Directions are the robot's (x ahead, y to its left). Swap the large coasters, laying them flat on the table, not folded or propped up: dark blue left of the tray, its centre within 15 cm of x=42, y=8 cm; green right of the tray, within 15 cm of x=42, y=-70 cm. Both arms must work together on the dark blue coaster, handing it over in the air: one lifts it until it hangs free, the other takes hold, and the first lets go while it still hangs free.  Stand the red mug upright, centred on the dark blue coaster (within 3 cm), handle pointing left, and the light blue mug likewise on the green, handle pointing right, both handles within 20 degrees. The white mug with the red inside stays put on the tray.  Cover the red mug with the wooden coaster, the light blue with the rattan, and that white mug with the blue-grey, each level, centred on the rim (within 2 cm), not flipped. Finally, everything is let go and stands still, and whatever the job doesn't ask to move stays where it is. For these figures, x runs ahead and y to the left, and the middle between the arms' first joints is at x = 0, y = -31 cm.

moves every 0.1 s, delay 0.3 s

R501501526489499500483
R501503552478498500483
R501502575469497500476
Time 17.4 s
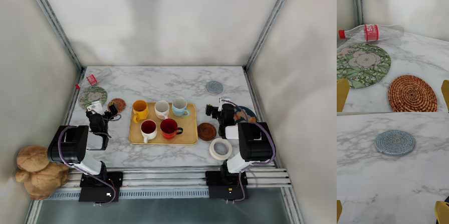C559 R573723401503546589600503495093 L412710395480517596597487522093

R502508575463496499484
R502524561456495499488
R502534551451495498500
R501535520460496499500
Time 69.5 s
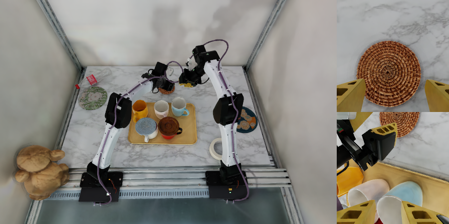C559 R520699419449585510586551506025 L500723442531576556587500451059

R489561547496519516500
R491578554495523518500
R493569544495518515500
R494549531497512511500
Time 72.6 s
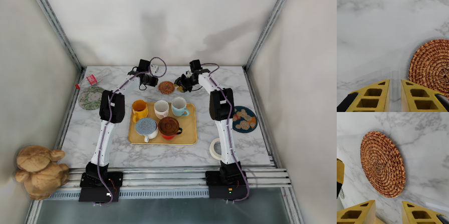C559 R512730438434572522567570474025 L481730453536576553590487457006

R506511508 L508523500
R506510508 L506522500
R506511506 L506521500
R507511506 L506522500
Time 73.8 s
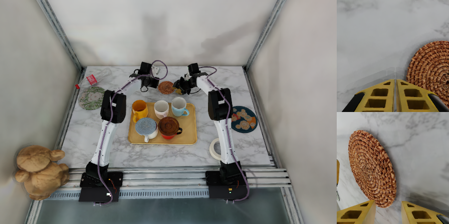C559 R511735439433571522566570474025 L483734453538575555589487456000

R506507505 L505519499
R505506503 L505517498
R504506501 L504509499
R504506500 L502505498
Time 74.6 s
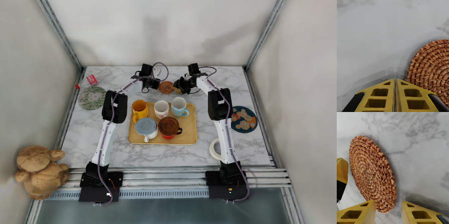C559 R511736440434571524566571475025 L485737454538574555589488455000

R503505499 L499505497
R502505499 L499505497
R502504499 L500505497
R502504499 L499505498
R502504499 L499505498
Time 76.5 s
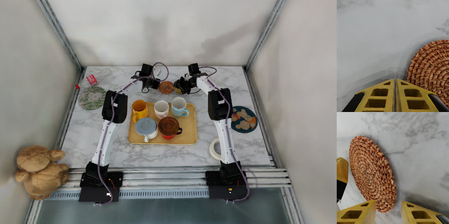C559 R511736440433570524566571475025 L485737454538574555588488455000

R502507499 L499503498
R502506499 L499503498
R502506499 L499503498
R502507499 L499503498
R502507499 L499503498
R502506499 L499503498
R502507499 L499503498
R502507499 L499503498
R502507499 L499503498
R502506499 L499503498
R502505499 L501502498
R502504499 L502500497
R502504499 L506500496
R502504499 L510500495
R502504499 L514500494
R502504499 L517500492
R502504499 L518500491
R502504499 L517500491
R501504499 L517500491
R501504498 L518500491
R501504498 L514500492
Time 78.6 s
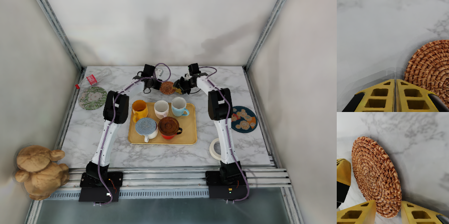C559 R511736440433570524566571475025 L488737453539574555588489454000

R501504498 L510500493498498499500
R501502499499500501500 L505500495497498499500
R501500499500500503500 L503500496497498499500
R500498499501500505500 L503500495498498499500
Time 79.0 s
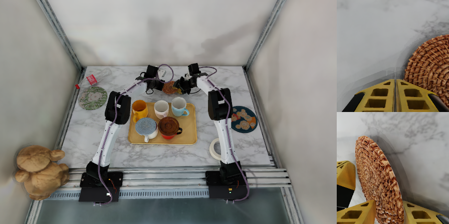C559 R511736440433570524566571475025 L492737452539574556588489453000

R500496499502500507500 L503500495498498499500
R499495498502500507500 L502500495
R499494498502500506500 L502500495
R498493498502500506500 L502500495
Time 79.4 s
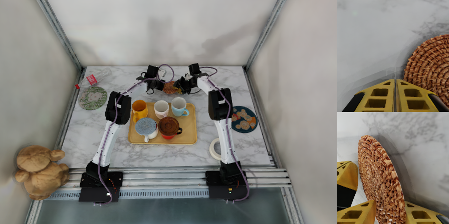C559 R511735440431568524564573475025 L493737452539574555588489454000

R498492497503500506500 L502500495
R498490497503500507500 L502500495
R497489497503500507500 L502501495
R497488497502500507500 L497492497
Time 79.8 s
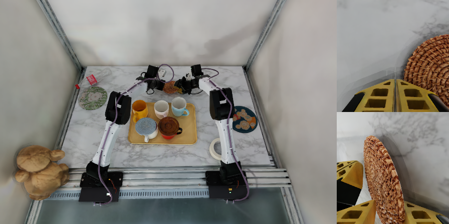C559 R512735441426563526558578477025 L493737452539574556588487455000

R496487497503500507500 L493483499
R496486497503500507500 L484469496
R495484497503500507500 L475454494
R495483497503500507500 L465439491
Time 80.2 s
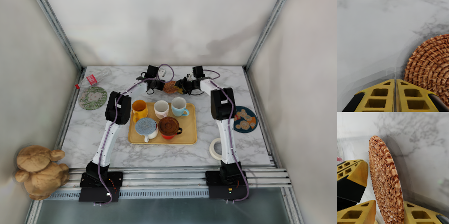C559 R512734441422557527553582479025 L493737452539574556588487455000

R494481496504500507500 L461423491
R494480496504499507500 L465424501506500499500
R493479496504499507500 L475426512511500497500
R493479496503499506500 L487429518515501496500
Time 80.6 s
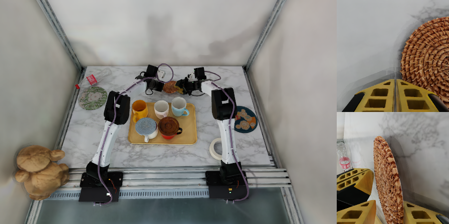C559 R512733441419551529547586480025 L490737446537580548588485455000

R493480496502499504500 L494433518516501496500
R493481495502499503475 L495432520516501495500
R493481495502498502475 L495431521517501495500
R491476496503497503492 L496433521517500495500
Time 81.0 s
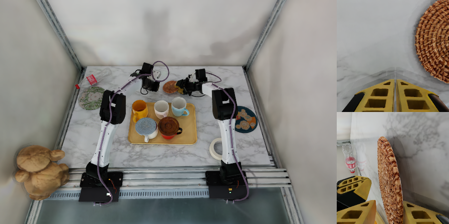C559 R513733441417547531543588481025 L483735442535584542589485457000

R493481496501499501494 L496439520515500495500
R495482496501499501495 L499452516513500496500
R496484496501499500495 L502469512509500497500
R497479496502499503495 L504483508506500498500
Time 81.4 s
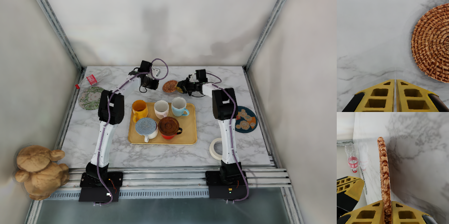C559 R513732441416545531541589482006 L482728444536581545588486456000

R498473496503499505496 L503493504
R499466497505499508496 L503498502
R500461500507498510496 L502499501
R501455503510498512496
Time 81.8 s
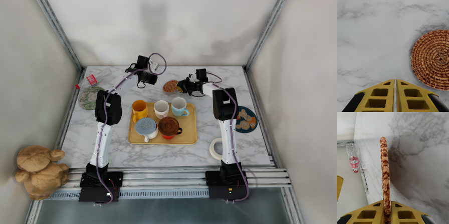C559 R513731440417545531541589480005 L482719447538576552588487454000

R501447506513497513496
R499448507514496512496
R498448510515496511496
R497449511517495510496
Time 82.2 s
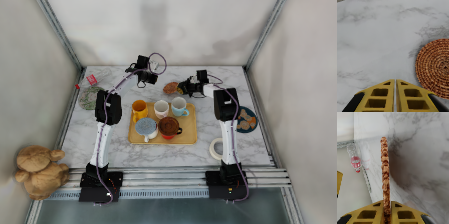C559 R513730437416545531538589474005 L482719448538575553588487454000

R496450509517495509496
R496451509517494508496
R496452509517494508496
R496455509516495507496
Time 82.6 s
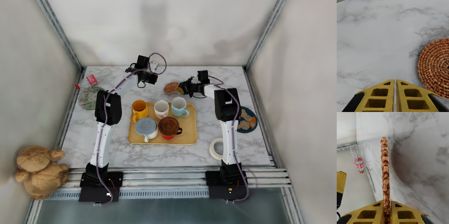C559 R514729437416544531535589472005 L482719448538575553588487454000

R496464509514496506496
R496475507511497504496
R497486506508498503496
R498494505505499501496
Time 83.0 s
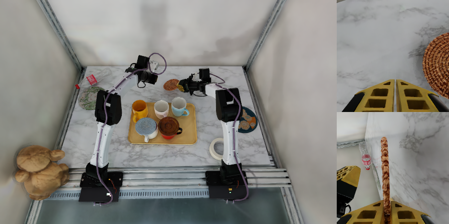C559 R514722438413538532532592478005 L482719448538575553588487454000

R499497504
R500501503
R501504501
R501506500
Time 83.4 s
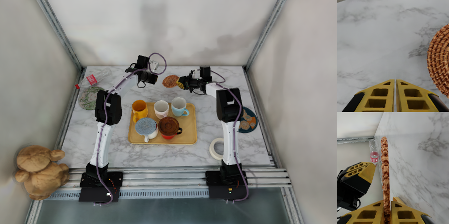C559 R513717439411532532529595487005 L482719448538575553588487454000

R501506500
R501506500
R501506500
R501506500
R501505500
R501505500
R506490486498496500496 L473500491497493502512
R512475473499492500496 L446500482494487504512
R516460460499487500496 L422500474492481506520
R517446450500484501496 L407497475492477507512
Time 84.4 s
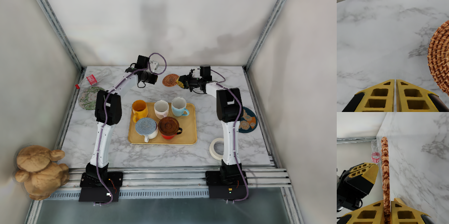C559 R513716440411531533529595488005 L482719448538575553588487454001

R517448440500482501496 L405500475492476508518
R516457434498480502496 L409508471490476508512
R518475429496480502496 L412514465487477507518
R520488425495480502496 L412517461484477507512
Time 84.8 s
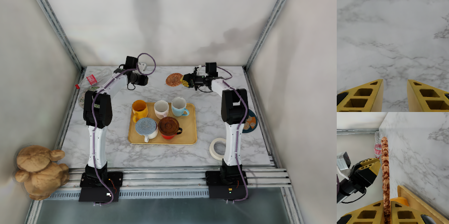C559 R519705433409532526531595492005 L461715441527579555595489470025

R521503422495480503496 L411518458483477506515
R521511422495480504496 L411517456482477505509
R512505440496485504496 L413518453481477504507
R503501459495490505496 L415518451480478504500
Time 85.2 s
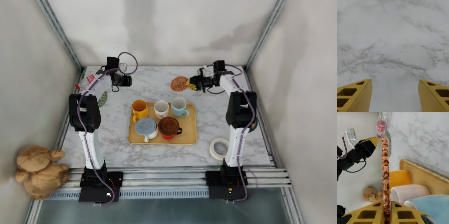C559 R526698417406533511533594498005 L434713435511583555599492492047

R497499475494494505496 L416519449479478503500
R495499482493497505496 L418517448479478502500
R495499486492498505496 L445513459483485501500
R495500488491499505496 L473510472487492501500
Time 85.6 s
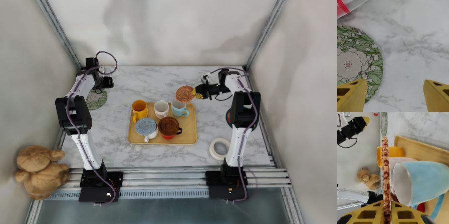C559 R532700404406534501534594505005 L406713427497588548599495516056

R496500489491499504496 L495512481489497500500
R496502491491500503496 L505514484490500499500
R497504493493500502496 L505513486491500499500
R498506495494500501496 L505513487491500499500
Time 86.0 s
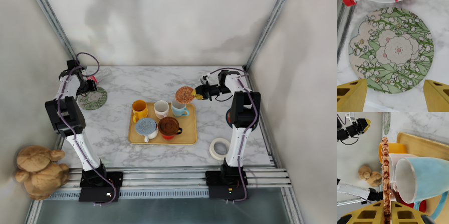C559 R532699402405532499532595506005 L387713419488591539594499533056

R498506496496500500496 L504512489492500499500
R498505498 L503511492494500499500
R499502499 L500510495496499500500
L499509497497499500500
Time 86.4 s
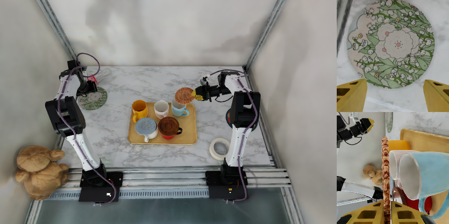C559 R531699401404529497529596501005 L388714417489593536595499533056

L499508498
L500507499
L500503500
hold
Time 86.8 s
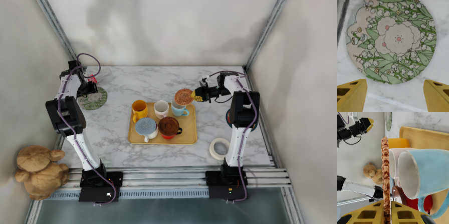C559 R531700400404529496529596500004 L388715415489594533594500533056

hold
hold
hold
R495502498 L494511503499500499492
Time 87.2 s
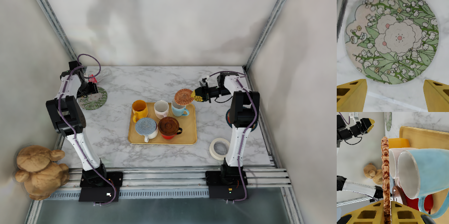C559 R531700400404529496529596499004 L388716415489594532594500533056

R489504495 L487521507497500499492
R486505492 L481529510496500498486
R484498493504499500496 L478529513497500499491
R490491498507500500496 L474524513498500499491
R495491502508500499496 L472520514499501499500
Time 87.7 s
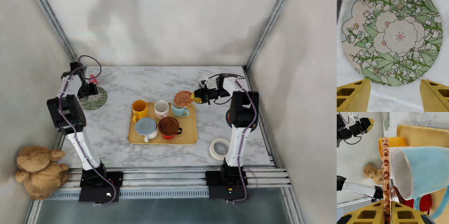C559 R529704398404529495529595495004 L388721416490595528594500533047

R499492502507501499496 L477517513
R500492502506500499496 L482516508
R500491500506500499540 L489511505
R500491500505500498540 L492507507502503499500
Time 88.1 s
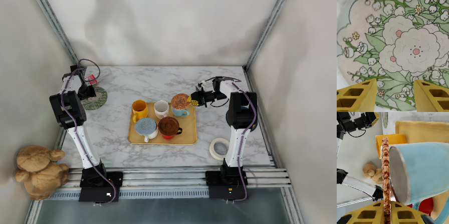C559 R526706397404528495529596495004 L381732419490597522593501535036

R500491500505500498540 L493504508504502500500
R500490500505500498540 L493503508504502500500
R500490500505500499537 L493502508504502500500
R500492500504500499518 L494504506504502500500
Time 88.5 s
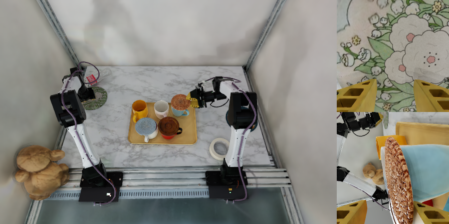C559 R526706397404528495528596495046 L380737419491598519594502535036

R500497500 L494506505503502499500
L494507504503502499500
R511503500 L495508502502502499500
R523502500 L495507502502502499500
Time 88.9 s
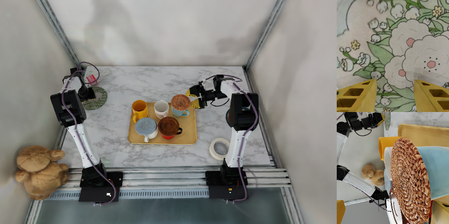C559 R526703397404529497529596500087 L379737420490597521594502535036

R535498501 L496506501
R544497503 L496506500
R533504499495499501500 L496506500
R517508493493498501500 L496506500
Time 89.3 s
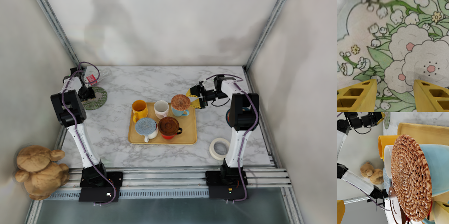C559 R528702397405530497530595502087 L379737421490597522594502535036

R505508491493497501500 L497505500
R501506494494498501500 L498505499
R501507497494499501500 L499505498
R501507499494499501500 L500505498
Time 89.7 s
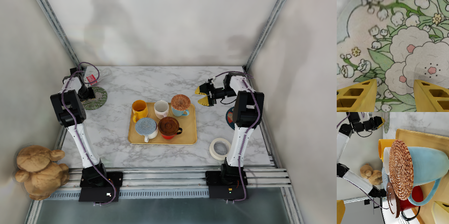C559 R538700399405530500530595504087 L378738421490597523594501534036

R501507499495499501500 L500504497
R501505499496500501500 L500504497
R501501498 L500504497
L500504497
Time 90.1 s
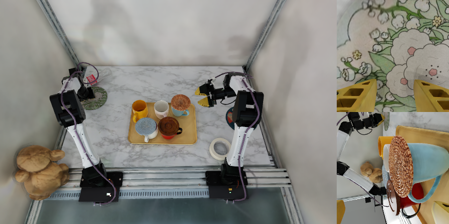C559 R538701398405530498530595503087 L378738421491597524594500533036

L500504497
L500504497
L500504497
L500504497
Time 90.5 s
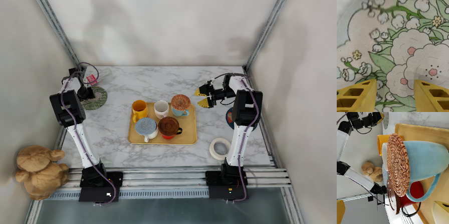C559 R538702398405529496529596500087 L378738421491597524594500533036

R515503497499513494493 L515504501499503500500
R528506493498525487493 L530503505499507500500
R541505492497535481488 L545503508499510500500
R548496506502540476492 L556504510499512500500
R549498515502542475488 L566504510498514499500
R550506515497544476492 L568505507496514499500
